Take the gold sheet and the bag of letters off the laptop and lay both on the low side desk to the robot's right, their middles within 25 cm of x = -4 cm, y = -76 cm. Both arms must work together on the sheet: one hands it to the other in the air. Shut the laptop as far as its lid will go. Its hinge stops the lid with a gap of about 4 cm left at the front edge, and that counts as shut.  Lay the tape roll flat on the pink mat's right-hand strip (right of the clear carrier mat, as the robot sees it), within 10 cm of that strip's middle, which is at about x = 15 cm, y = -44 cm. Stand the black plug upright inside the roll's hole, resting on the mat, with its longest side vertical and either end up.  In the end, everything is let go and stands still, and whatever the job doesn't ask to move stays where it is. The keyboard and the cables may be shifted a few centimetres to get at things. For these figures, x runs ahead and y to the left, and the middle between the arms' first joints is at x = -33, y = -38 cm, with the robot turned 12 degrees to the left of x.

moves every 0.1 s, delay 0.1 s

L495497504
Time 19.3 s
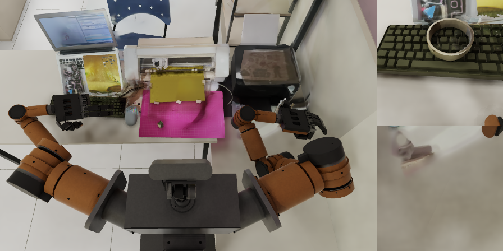C565 R620808387499600498423501564150e578796332 L355810409498596527573483566151e329794347

L491494508
L481489518500499501500
L471486527500498501500e466474512
L465490532500495503476e462470509
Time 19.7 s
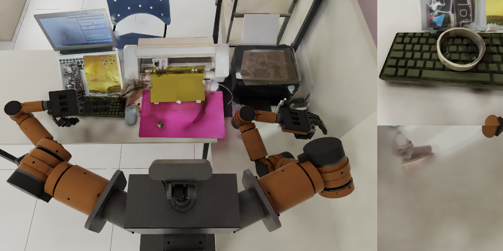C565 R620808387499600498423501564150e578796332 L347805417497596528572482567151e323788351

L461497532498493506476
L463500532498491506479
L465502531499490506479
L476503521499493504492e486483504
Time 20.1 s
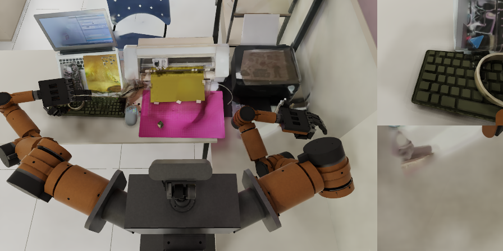C565 R620808387499600498423501564150e578796332 L331806430485596525563490577106e313777355

L486502513499496502493e489488500
L493502505
L498500501
hold
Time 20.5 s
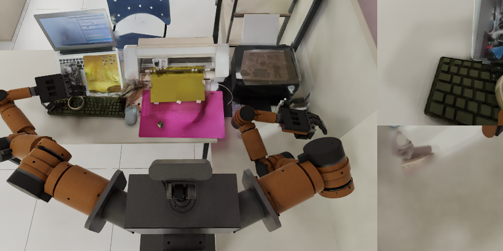C565 R620808387499600498423501564150e578796332 L328806434483596524561491579099e310774356

hold
L500503500
L500506499
L500513499
L499518499500499501500
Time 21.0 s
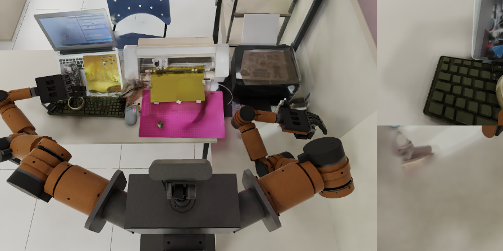C565 R620808387499600498423501564150e578796332 L327809433483596524561491579099e310774356

L500517499
L500517499
L500512499
L500506499
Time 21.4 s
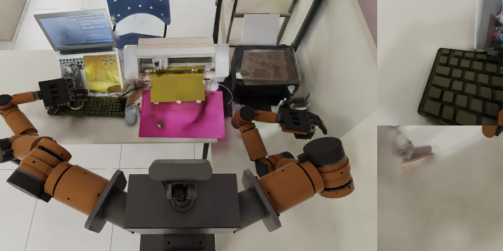C565 R620808387499600498423501564150e578796332 L327815433482595524560492579099e311776355

L500503500500500500465
L500501500500500500465
L500500500500500500495
hold
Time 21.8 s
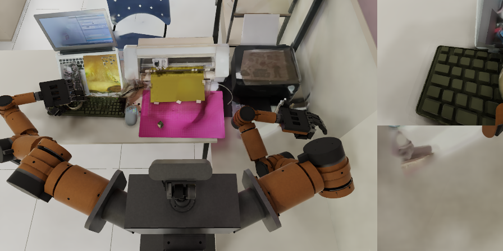C565 R620808387499600498423501564150e578796332 L327816433482595524560492579065e312776355

hold
hold
hold
L500495500
L500490499
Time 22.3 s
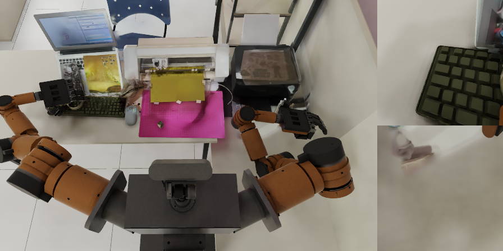C565 R620808387499600498423501564150e578796332 L327815433482596524560492579066e311776355

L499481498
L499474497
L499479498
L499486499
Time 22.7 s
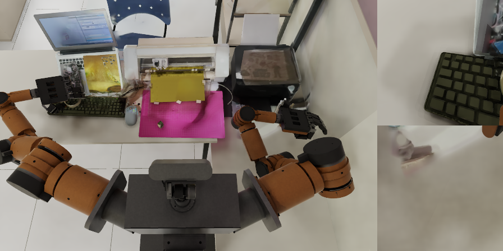C565 R620808387499600498423501564150e578796332 L327807432482596524560492579066e310775354

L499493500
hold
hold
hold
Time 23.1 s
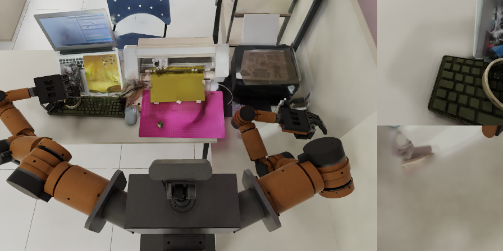C565 R620808387499600498423501564150e578796332 L327805432482595524560492579064e309774355

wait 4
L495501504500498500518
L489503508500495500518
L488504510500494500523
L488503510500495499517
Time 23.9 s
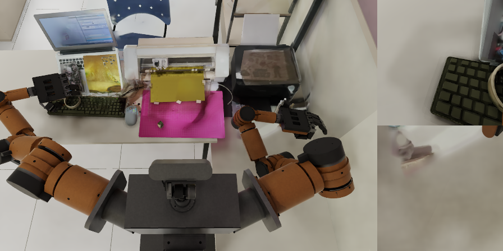C565 R620808387499600498423501564150e578796332 L323806435481595523555491583093e309774355

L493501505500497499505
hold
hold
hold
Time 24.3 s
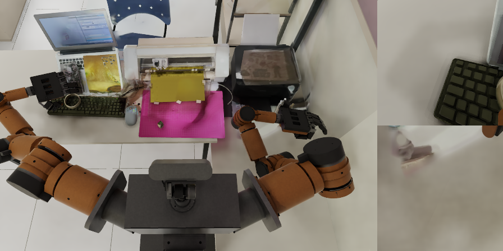C565 R620808387499600498423501564150e578796332 L322806436481596522553491584098e309773355

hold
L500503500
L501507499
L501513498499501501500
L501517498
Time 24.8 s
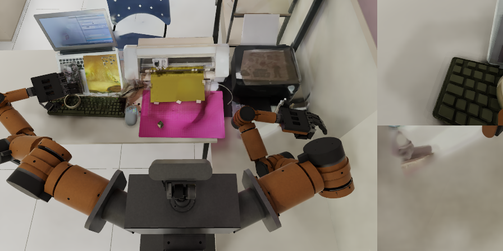C565 R620808387499600498423501564150e578796332 L322809436480595522554492584098e309774355

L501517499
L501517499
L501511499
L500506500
